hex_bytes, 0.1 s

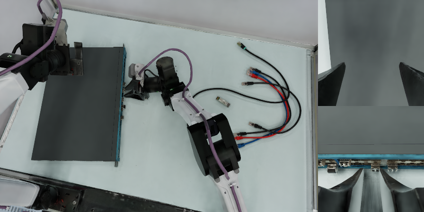R -131 734 290, -98 19 -2, -2 3 100, 26. L -318 615 339, -9 78 62, 99 12 0, 88. Camera 752, -1 95 30, 100 1 0

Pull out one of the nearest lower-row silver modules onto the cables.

800800800800800800B54800800800800800800000
